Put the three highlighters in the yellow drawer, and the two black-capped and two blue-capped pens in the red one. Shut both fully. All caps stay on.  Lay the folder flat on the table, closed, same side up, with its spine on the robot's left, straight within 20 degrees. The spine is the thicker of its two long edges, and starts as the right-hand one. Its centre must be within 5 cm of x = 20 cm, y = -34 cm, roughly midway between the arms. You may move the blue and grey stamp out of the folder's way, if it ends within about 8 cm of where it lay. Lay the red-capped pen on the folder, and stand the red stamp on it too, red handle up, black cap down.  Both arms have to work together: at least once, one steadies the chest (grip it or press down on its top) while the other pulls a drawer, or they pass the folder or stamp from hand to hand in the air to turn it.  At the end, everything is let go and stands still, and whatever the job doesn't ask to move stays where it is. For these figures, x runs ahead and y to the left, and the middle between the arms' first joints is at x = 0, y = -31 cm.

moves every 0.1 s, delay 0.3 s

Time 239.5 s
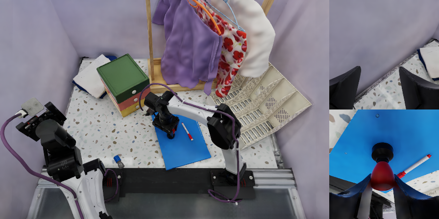C560 R512725344500600498552501585034 L390649328422504563563501578066

L501502502
L501502502
L501502501
L500502501
L500502501
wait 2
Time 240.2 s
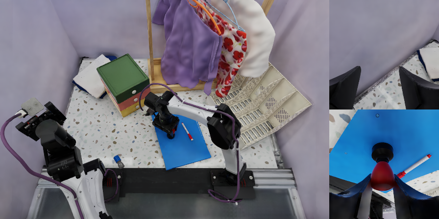C560 R512725344500600498552501585034 L390649329423503563563501577066

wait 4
R499501500500500500527
R499501500500500500527
R499501500500500501525
R495498503502500503500
R494494505503500504500
R494494505503500504500
R494495504503500504500
R495483504503500504500
